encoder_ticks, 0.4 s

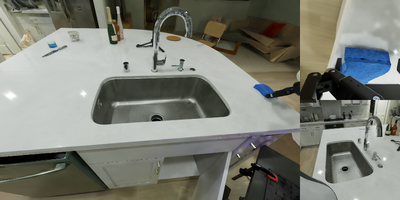R joints -13 10 -48 -136 83 152 -110, 300 -492 823, 55 -24 -80, 40 92 0, 89. Camera 445 428 1277, 49 -53 -69, -71 -70 3
1895,2163,1498,501,2996,3773,791,89

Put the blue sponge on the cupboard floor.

1895,2163,1498,501,2998,3773,791,48
